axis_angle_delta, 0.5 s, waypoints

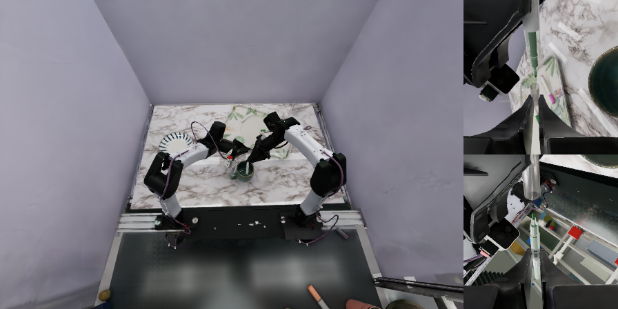R 222 -46 225, -26 75 -61, -46 -65 -61, 9. L 297 -47 180, -25 -94 -23, -42 32 -85, 8. Camera -160 42 959, 49 -1 -87, -2 -100 0

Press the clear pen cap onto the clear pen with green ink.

right position: 0.1 0.0 -0.3; rotation: -0.14 -0.84 0.52 0.5; gripper: 0.0
left position: -0.2 0.1 0.1; rotation: 0.63 0.56 0.54 0.9; gripper: 0.0
